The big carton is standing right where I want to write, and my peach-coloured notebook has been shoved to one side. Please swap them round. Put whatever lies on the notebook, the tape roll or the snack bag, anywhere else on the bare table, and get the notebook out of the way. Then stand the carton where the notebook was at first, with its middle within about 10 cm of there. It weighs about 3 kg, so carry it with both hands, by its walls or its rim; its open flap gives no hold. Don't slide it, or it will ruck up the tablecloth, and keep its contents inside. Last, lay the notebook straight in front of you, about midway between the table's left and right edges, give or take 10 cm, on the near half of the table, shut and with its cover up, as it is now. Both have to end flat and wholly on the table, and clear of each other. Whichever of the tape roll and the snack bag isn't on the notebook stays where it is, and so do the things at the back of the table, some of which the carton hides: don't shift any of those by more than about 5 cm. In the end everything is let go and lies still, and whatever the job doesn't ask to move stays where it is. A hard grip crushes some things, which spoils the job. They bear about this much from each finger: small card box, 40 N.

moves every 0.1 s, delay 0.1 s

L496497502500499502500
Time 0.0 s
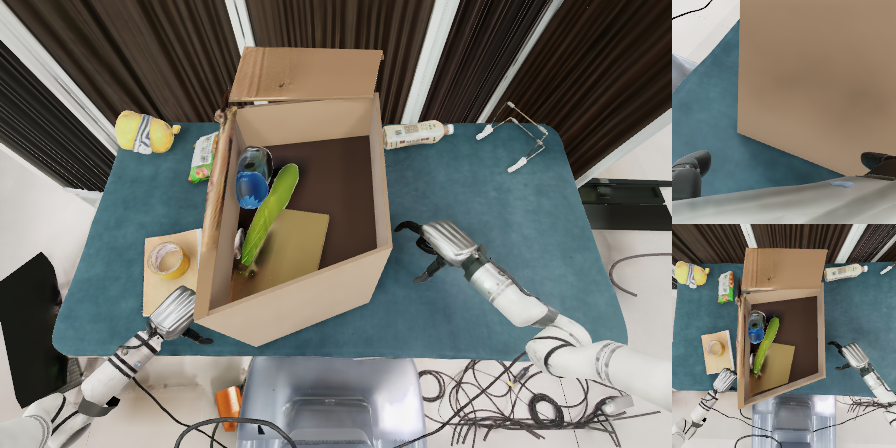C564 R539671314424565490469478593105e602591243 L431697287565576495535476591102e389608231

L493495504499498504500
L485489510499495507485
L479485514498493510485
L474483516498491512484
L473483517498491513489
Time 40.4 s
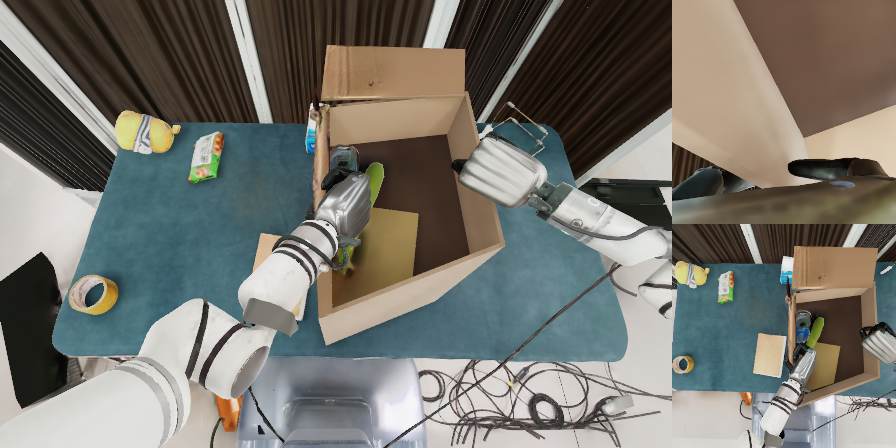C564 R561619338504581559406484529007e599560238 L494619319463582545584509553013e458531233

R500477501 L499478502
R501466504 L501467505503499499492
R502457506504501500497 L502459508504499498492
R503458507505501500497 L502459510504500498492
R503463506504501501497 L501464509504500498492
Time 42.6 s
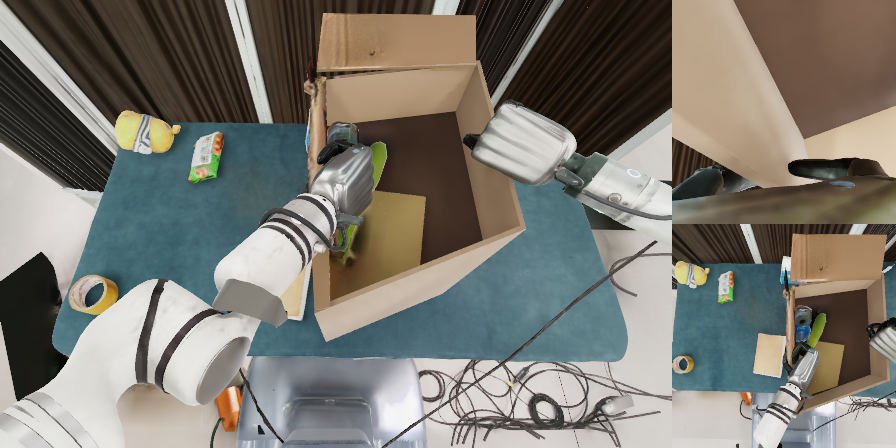C564 R560602338504580559406484529008e596551234 L493603319462582544584510553013e451525224

R477500507 L477498509
R471500509 L470498510
R468501509 L467498511
R466501510 L466498511
R466501510 L466499511
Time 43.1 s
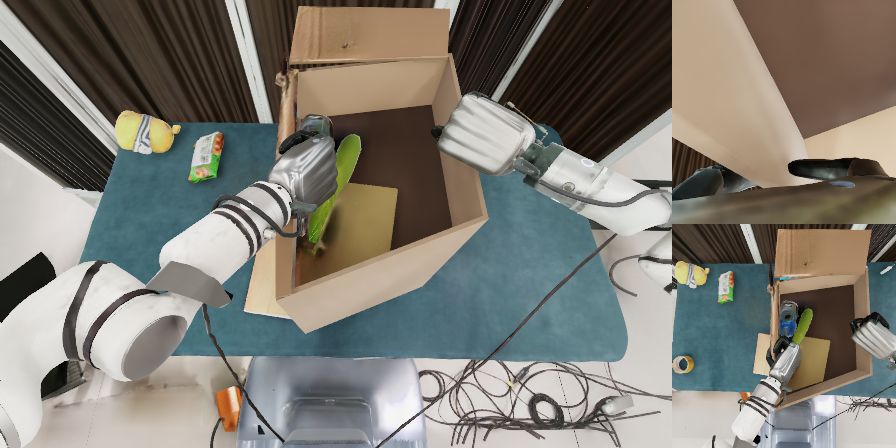C564 R547602342504580560406483529008e593551237 L480602323463581545584510553013e438526227

R466502509 L466499510
R465501508 L465498510
R465500508 L465498509
R466500507 L465498508
R465500505 L465497506
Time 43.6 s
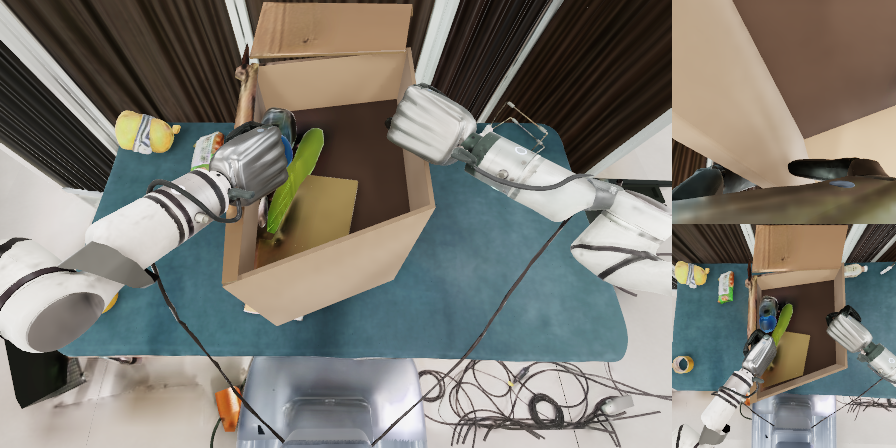C564 R530603346505580560406484529008e588553243 L463603327463582544584509553013e419531229

R465500503 L465497505
R465500502 L464497504
R464500501 L464497503
R464500500 L464498502
R465500499 L464498501
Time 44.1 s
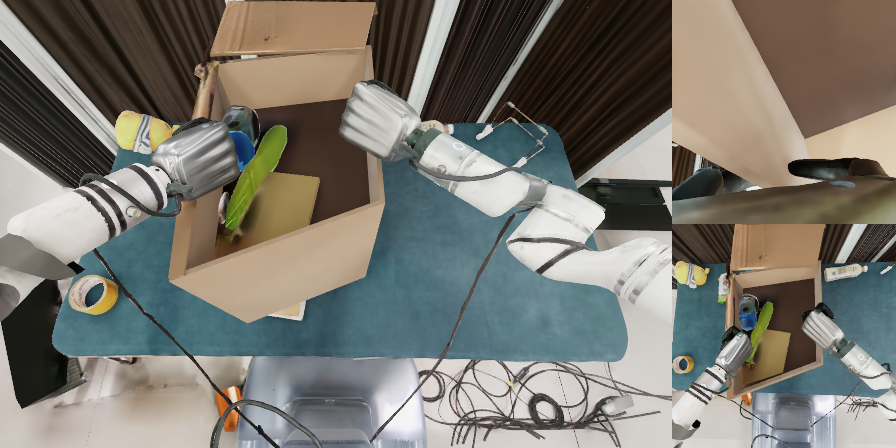C564 R513603348505580560406484530008e582555249 L446603329463582544584509553013e400542226

R465500498 L465497500
R465499498 L465497499
R465497498 L465496499
R465496498 L465494500
R465494499 L466493500
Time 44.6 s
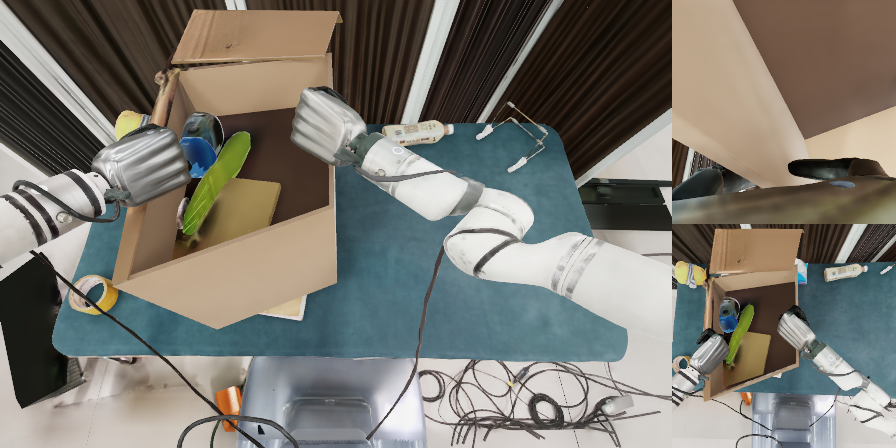C564 R495605346505582557406485530008e571554254 L428605328463582543585511552013e388555219

R464493499 L466492499
R465493498 L466492498
R465493497 L466492498
R465493497503500500497 L466492498
R465492497503499500497 L466492498
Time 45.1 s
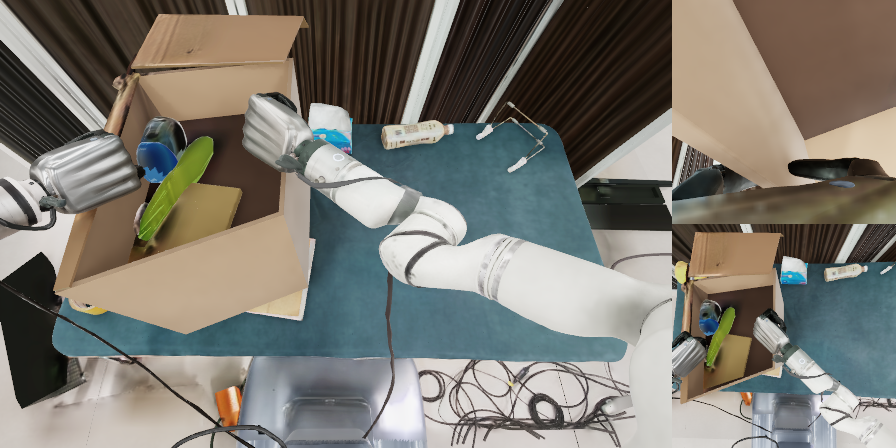C564 R478606344505582557406485530008e554551255 L411605325463582543585511552013e382564214

R464492497504499501497 L466491497
R465492497504500500497 L466491497
R464492497504500500497 L466492497
R465492497504499500497 L467492497
R465492497504499500497 L467492496
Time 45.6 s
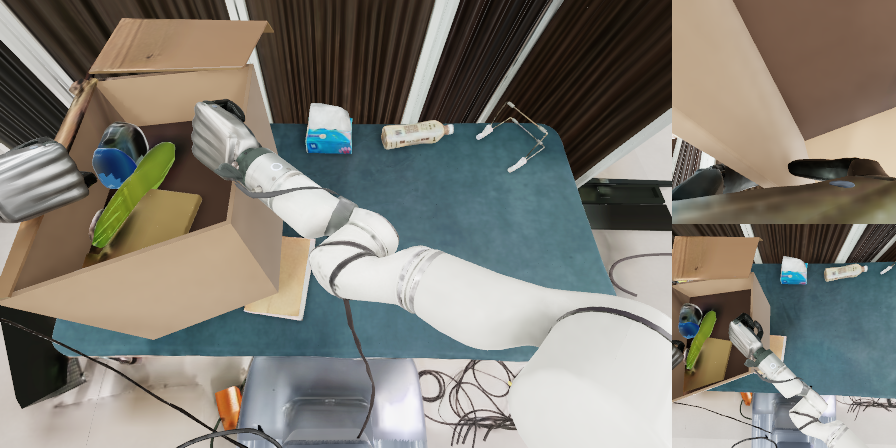C564 R460606341505582556406485530008e537552253 L393606323463582543585511552013e380571212

R465492497504499500497 L467492496
R466492497504500500497 L467492497
R467492498504500500497 L468492498
R470495499505500499497 L471494498502499499492
R473498500505500499497 L475497499
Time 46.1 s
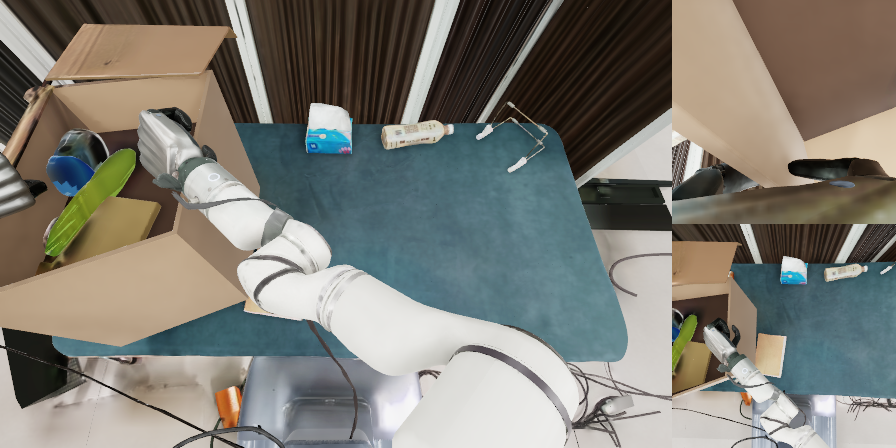C564 R443606337504583556406484530008e522556248 L375606319463582543585511552013e380574215

R480505501504499499496 L481505500
R486510502504499499496 L487510501503499498492
R493512503504500499496 L494513503503499498492
R497510503504500500496 L498510503
R499505505505500500496 L500505505503500499492
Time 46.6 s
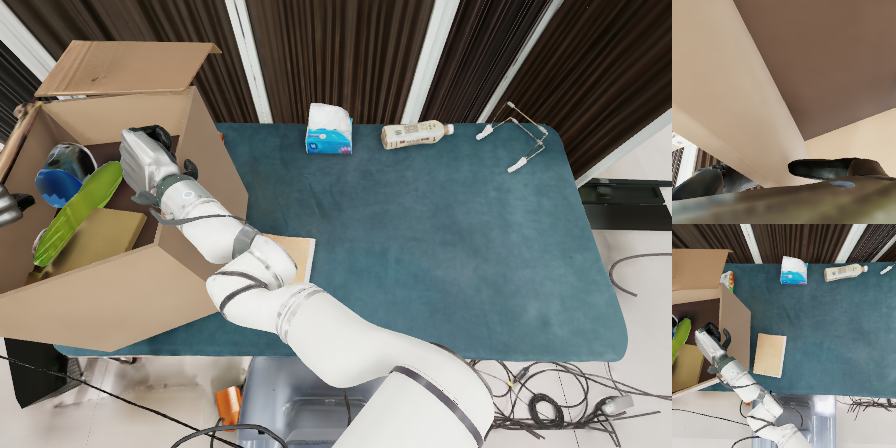C564 R435614336504583556406485530008e514564246 L367614317463582542584511553013e380578218

R499501506505500500496 L500501506503500499492
R500499506505500500496 L501499506503499499492
R501498506505500500496 L502498505503499499492
R500497506505500500496 L501497506503500499492
R500498505504499500496 L501499505503500499492
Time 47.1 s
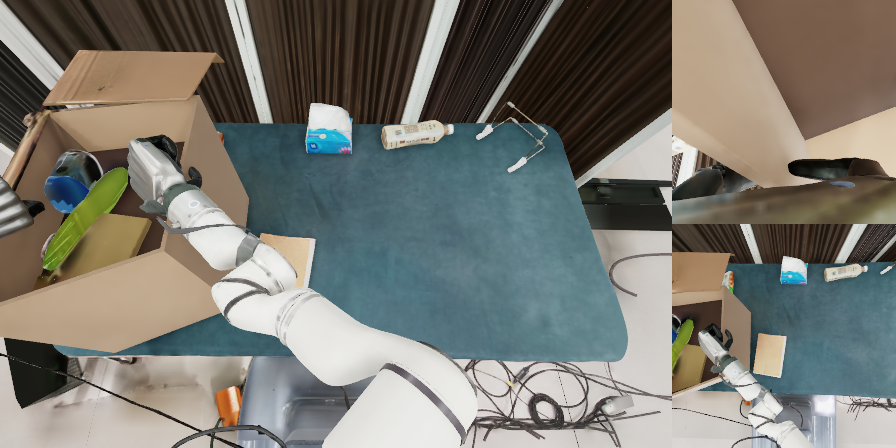C564 R434619336504582556406484530008e512567247 L367618318462582543584511553013e379581217

R501500504504499499496 L502500504
R501501503504500499496 L502501503
R500500500500500500496 L500500500500500500492
hold
L501500499
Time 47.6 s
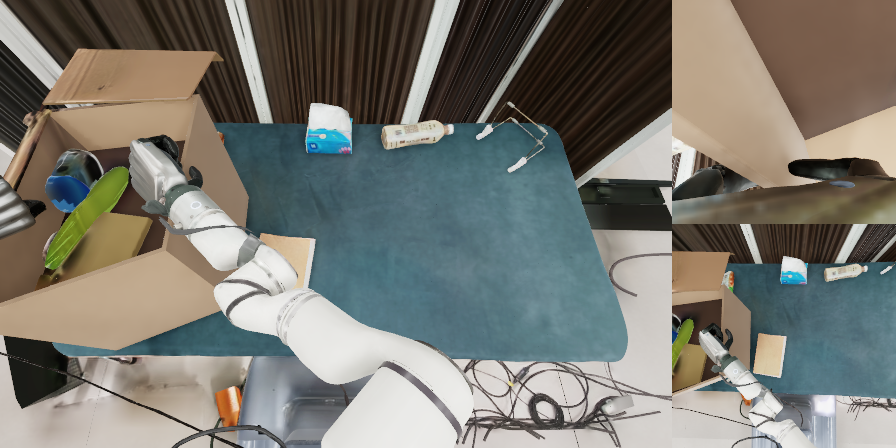C564 R434619337504582557406483530008e512568247 L367619318463582544584510553013e379582217

hold
hold
hold
hold
R500499501502500500540 L501500500500500500540
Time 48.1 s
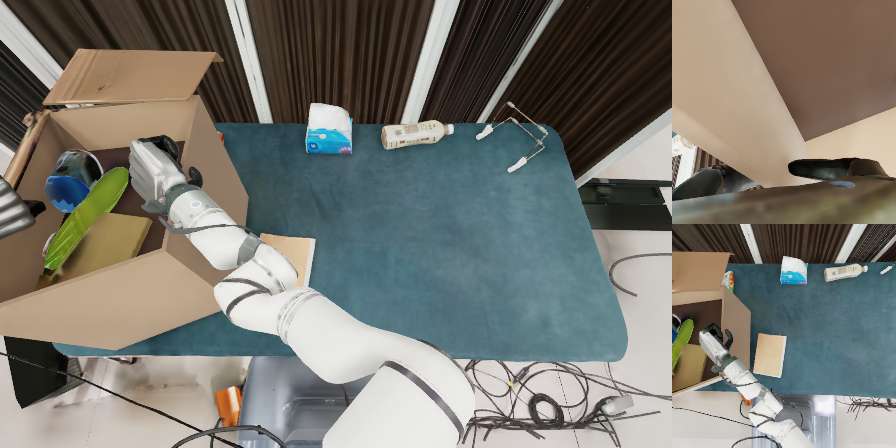C564 R434619336503583556406483530008e512568247 L367619318462582543584511553013e379581217

R500499501502500500540 L501500500500500500540
R500502500500500499536 L501500499500501500533
R501512496498500498519 L508502498500503499515
R501508497498500499510 L508501500500502499507
R500505498499500499505 L505501500
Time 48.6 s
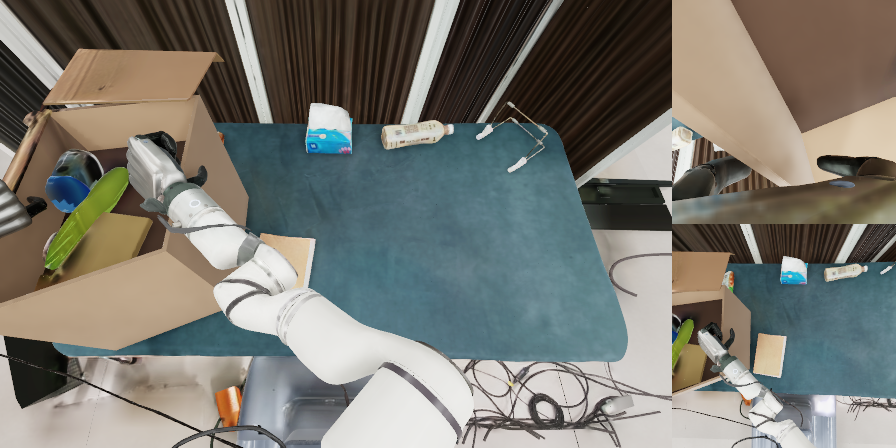C564 R434618337503581559406482530047e512568247 L366618318462581543584511554049e379581217

R500502500
hold
R501494500500500500507 L502492500500500500507
R501485499500500500507 L502484500500500500507
R506471499500500500512 L506472500501500499510
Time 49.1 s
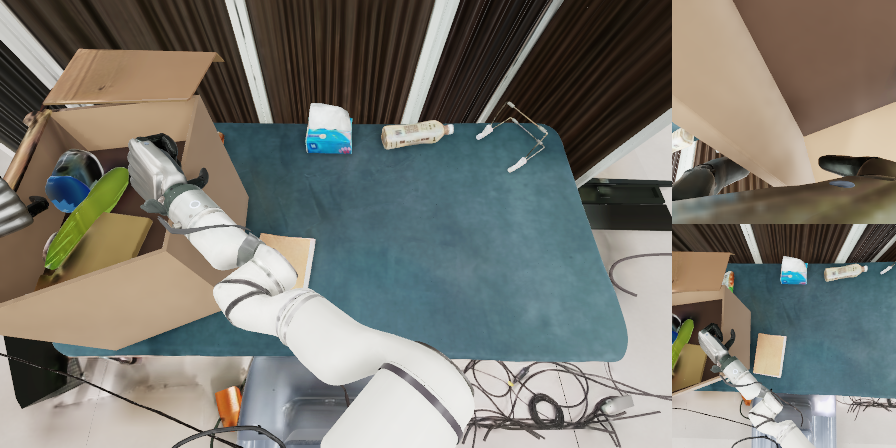C564 R434617337504581558406483530050e513566247 L367617318462582543584511554051e379580216

R511463498500500500511 L512465501501500498508
R521468498501500501508 L522470502501500498500
R528478496501500501505 L529479502501499497500
R533488496500500500505 L531487502502498496496
R534490497 L530490503502498496500
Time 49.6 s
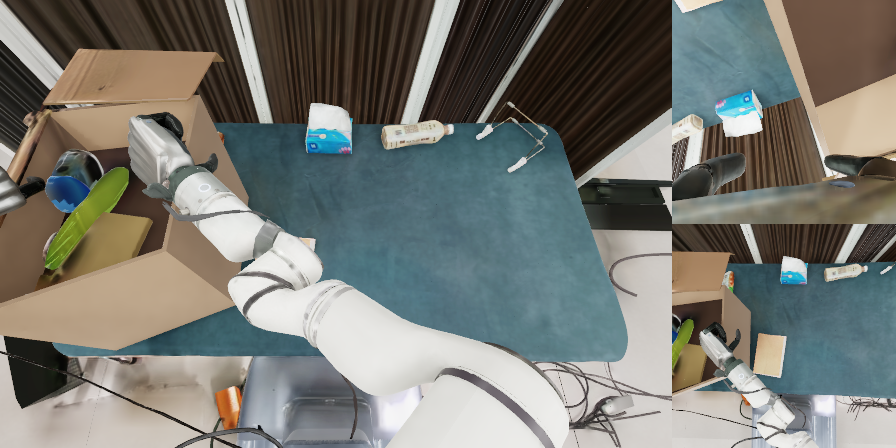C564 R444605335504581558406483530058e521553246 L377604318466583544584505555056e379574212

R535493498500501500506 L530493502501498496500
R536495498500501500506 L532493502500498496500
R536496498500500501508 L532494503499498496500
R536497498501500501507 L532495503499498496500
R536498498501500500509 L532497502499497495500
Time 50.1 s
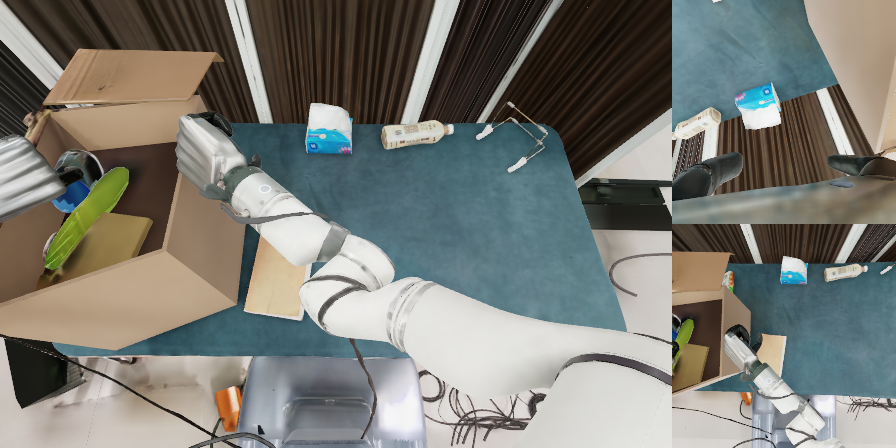C564 R461603333504581558406483530063e536544246 L395601319472586542582498557056e379571207

R535499497500500500508 L533498502498497495500
R536499498501500500509 L533499503498498496500
R536499498501500500507 L533499503498498496500
R536500498500501500509 L533499503498498495500
R536499498501501500508 L533499503498498495500
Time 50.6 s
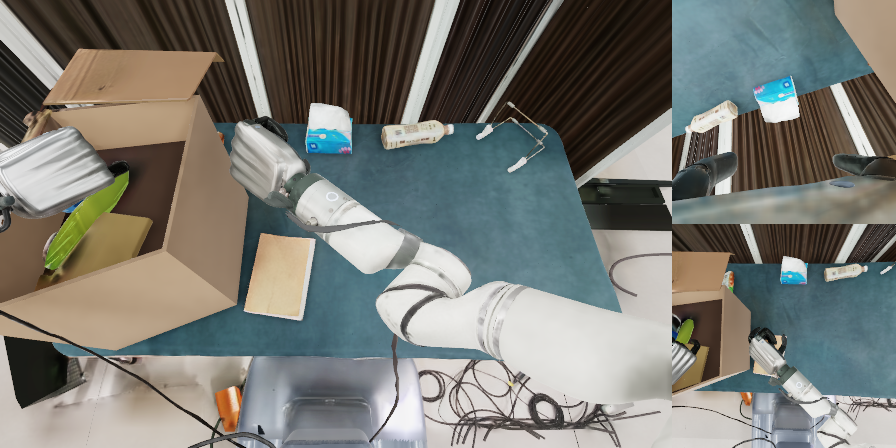C564 R479603331504581559406483529071e550541246 L413600320480591537578492562056e381564207

R536499498501500500508 L534499503497498496500
R537500498501500500507 L534499503497498496500
R537499498501501500509 L534499503498498496500
R536500498500501500508 L534501502498498495500
R536499498501500500508 L534503502497498495500
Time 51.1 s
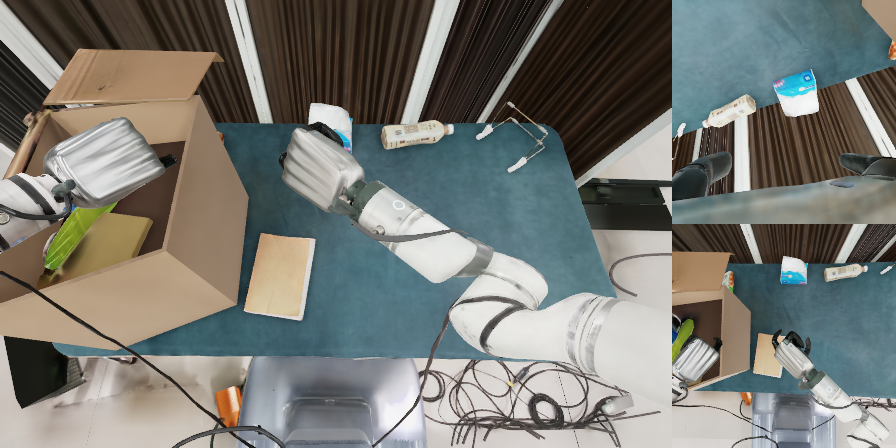C564 R497603329504580560406483529080e564539243 L430601321488595530574488566056e386554212

R537500498501500500507 L534504503497498495500
R537500498501500500508 L533507502497498496500
R537500498501501499507 L532511501497498496500
R537500498501501499508 L530516501498497496500
R538500498501500500507 L528518501498497496500
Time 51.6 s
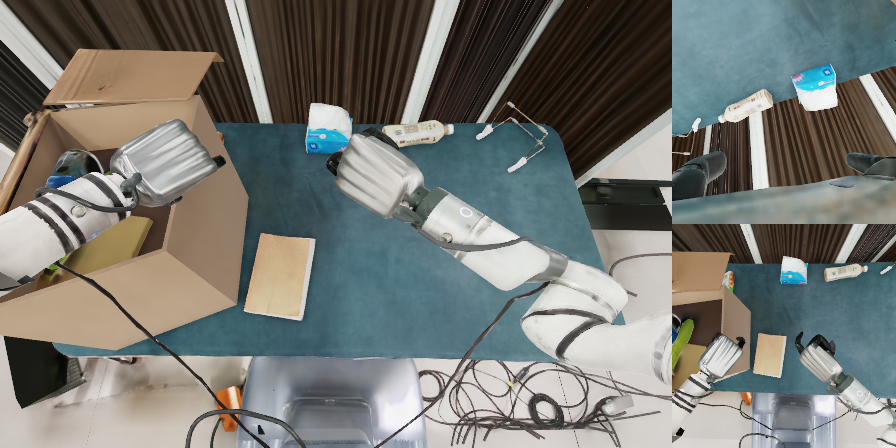C564 R514603327504580560406483528088e577539238 L447606321497597523569486571056e395545220

R538500499501501499508 L525521501497498496500
R537500500502501499507 L522524500497498495500
R527500500501500499506 L519529498497497495500
R520501500501501499505 L516531498497497496500
R509499500 L513532498497497496500
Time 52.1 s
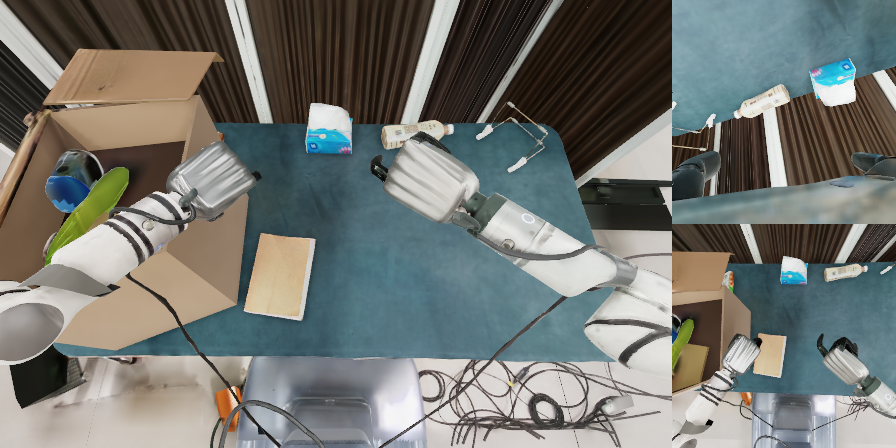C564 R530604325504579561406483528094e584540233 L458619321503598517564485575056e403542231

R504500500 L510534498497498497500
L507535497497498497500
L507534497497498497500
L505535497497497498500
L505535497497497498500
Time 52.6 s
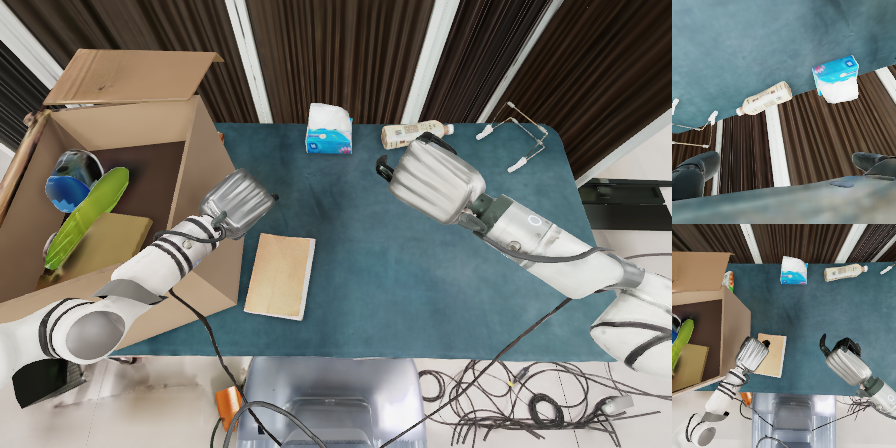C564 R531604325504579562406483528095e584540233 L462636320508599512560485578056e405551243

L505535497498497497500
L504535497498498498500
L502536497498498498500
L503535497499497498500
L502535497499497498500
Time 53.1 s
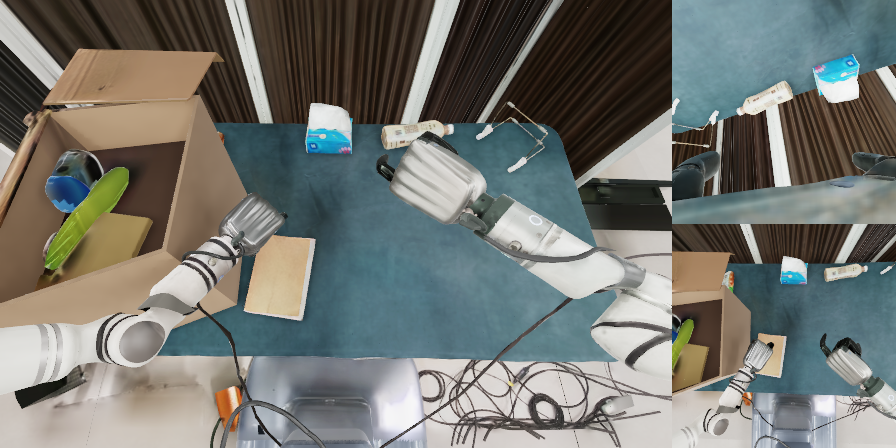C564 R531604325505579562406483529095e584539233 L464654319511599509556486582056e406565252

L502535497499498499500
L500535497499498499500
L500535495500498499500
L498535496500497499500
L498536496500497500500
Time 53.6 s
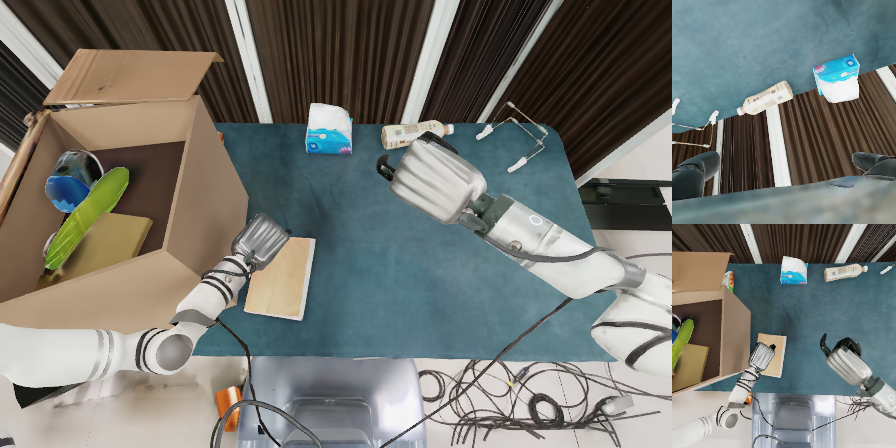C564 R531604325505579562406483529095e584539233 L465672317513599509552486584056e408582257

L497535496501497500500
L497535495502498500500
L496534495502498500500
L497530495501498501500
L498521496
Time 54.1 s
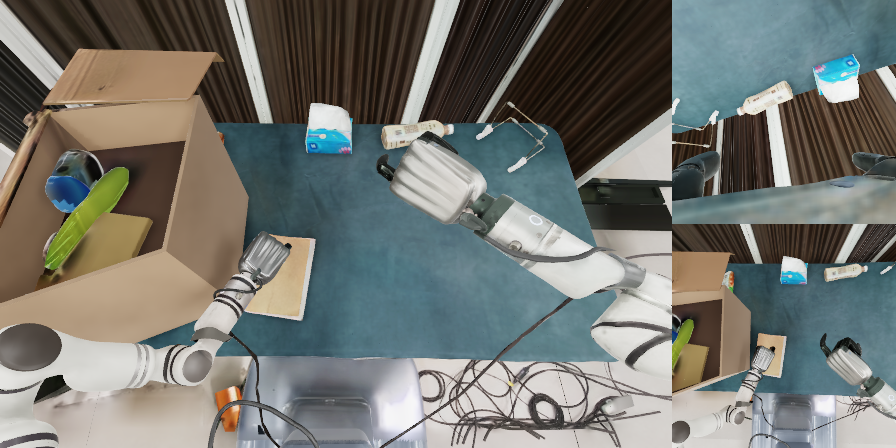C564 R531604325505579562406483529095e584539233 L463689316512599512548484586056e410599256

L499516498501499500500
L498515499
L499514498
L499511498
L500509498
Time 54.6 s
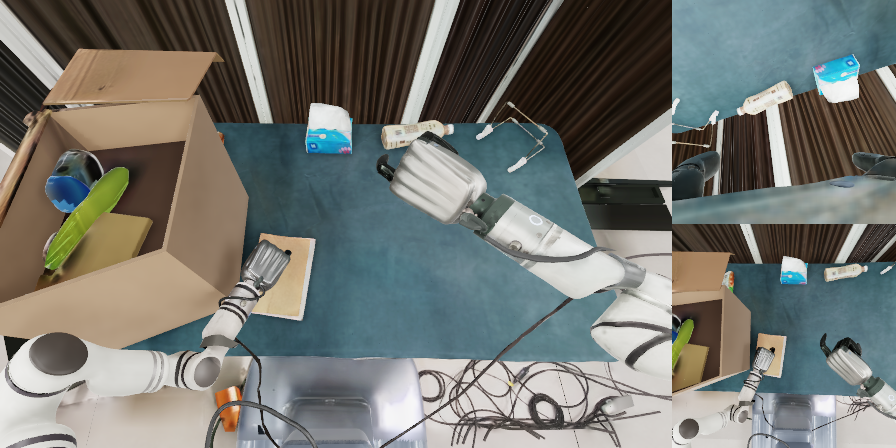C564 R531604325505579562406483529095e584539233 L462697315512598513547483587056e412607255

L500508498501500500500
L500507499
L500506498
L500505499
L500506499
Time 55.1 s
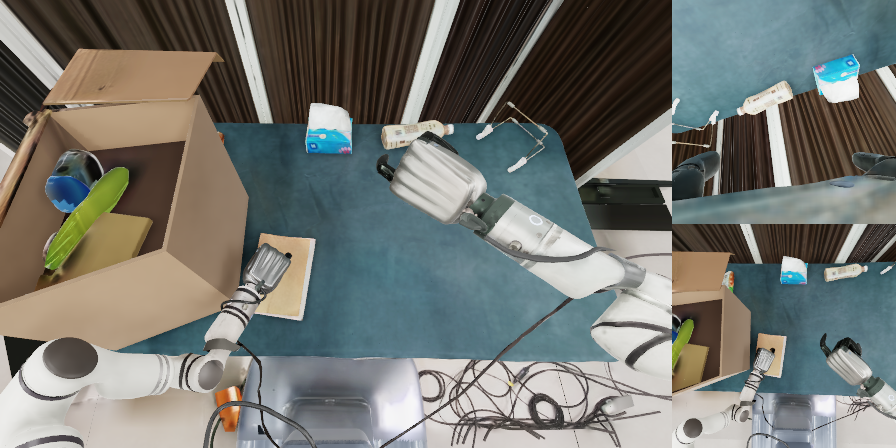C564 R531604325505579562406483529095e584539233 L462701315512598514547482587056e413610254

L500504499
L500502499
hold
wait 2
L500503499
L500506499
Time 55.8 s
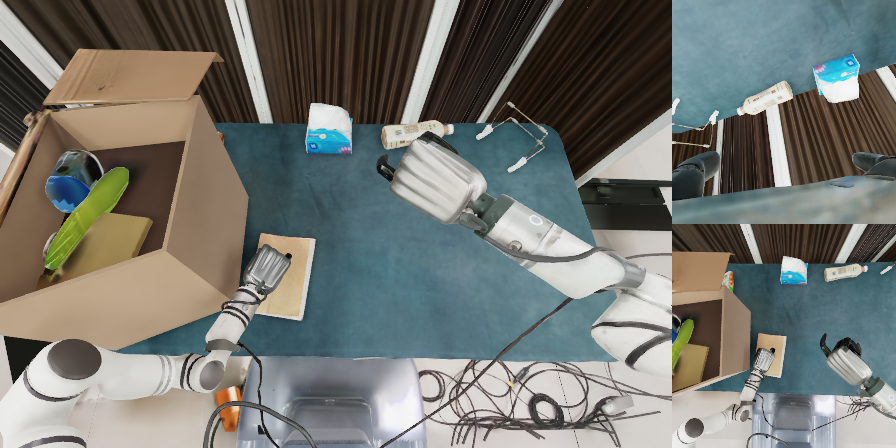C564 R531604325505579562406483529095e584539233 L462702315512598514547482587056e413611253

L501507499
L501504499
L500504499
L500505499
L500507499
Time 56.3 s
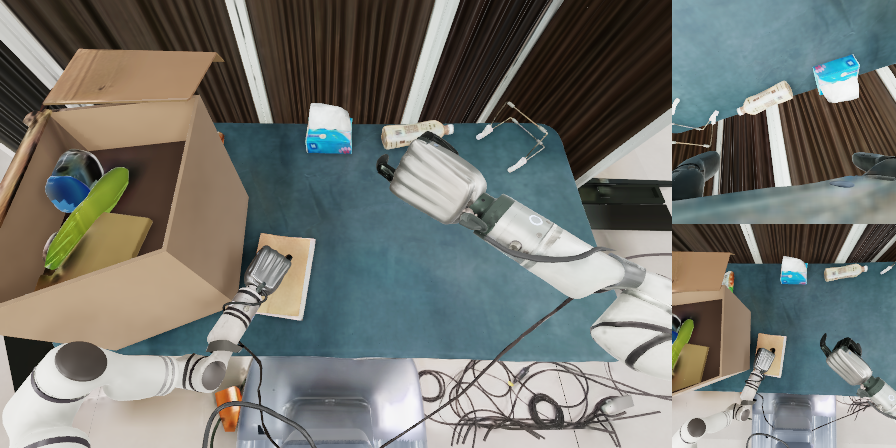C564 R531604325505579562406483529095e584539233 L462704315512598514547482587056e414613253

L501504499
L500505499
L500500500
L500500500500500500500
hold
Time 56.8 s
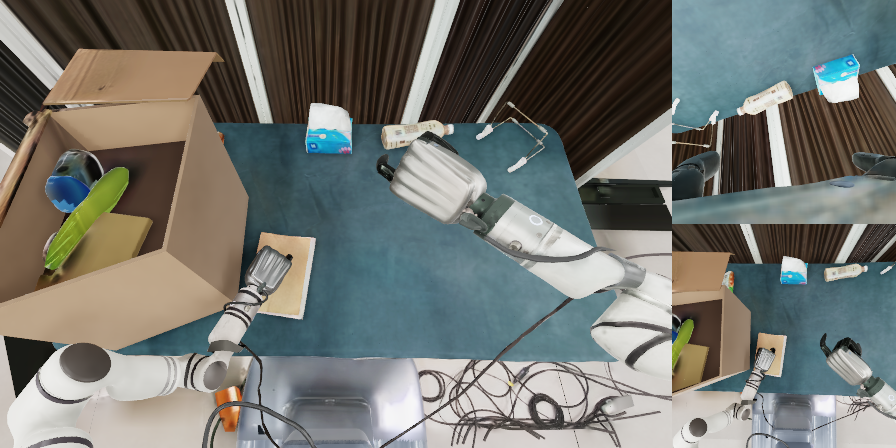C564 R531604325505579562406483529095e584539233 L462705316512598515547481586056e414614252

L500500499
hold
hold
L499502499
L499503498499500500500
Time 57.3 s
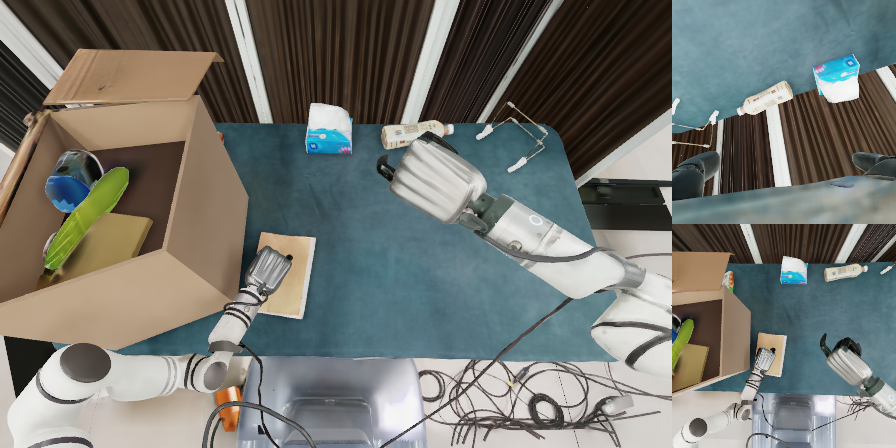C564 R531604325505579562406483529095e584539233 L462705315512598515547481586056e414614252

L505504497
L512505495498500500500
L521505494
L529505493497501498500
L533505492496501498500
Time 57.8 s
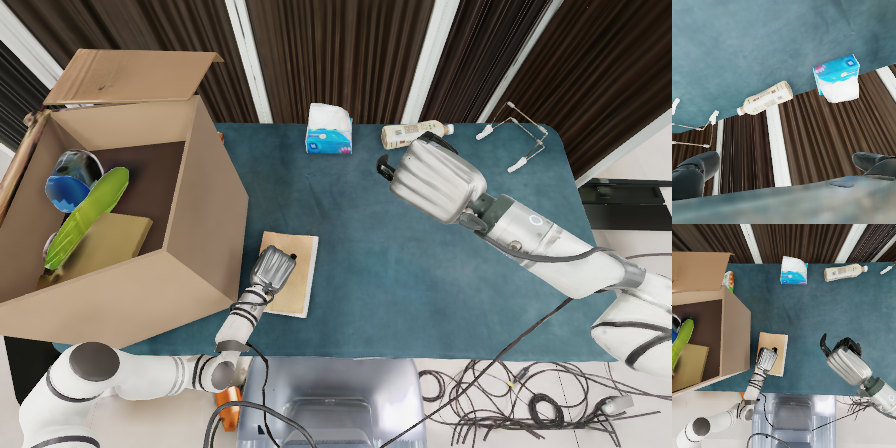C564 R531604325505579562406483529095e584539233 L465705316511598516546481587056e416615253

L500500500500500500500
L500500500
L507500499
L503499501
L502499501
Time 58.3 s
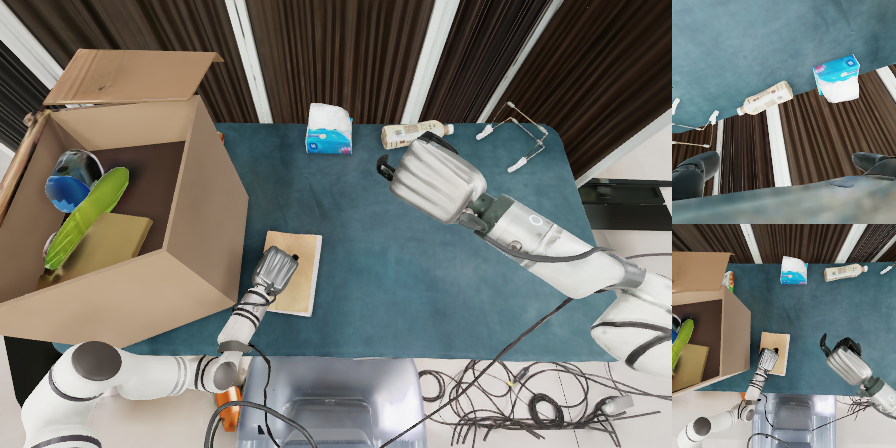C564 R531604325505579562406483529095e584539233 L466705315511598516546481587056e417615253

L502499501
L503500500499500500500
L504501500
L510502499498500500500
L517502499
L524502497498501498500
L526502495498501498500
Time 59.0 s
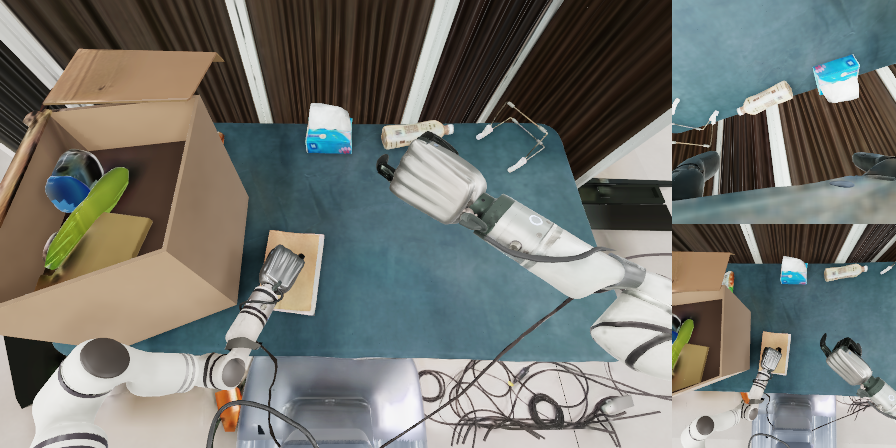C564 R531604325505579562406483529095e584539233 L470705316511598514546482587056e420616254

L526502495
L526502495499501498500
L526502495
L525502495498501498500
L527503494498501498500
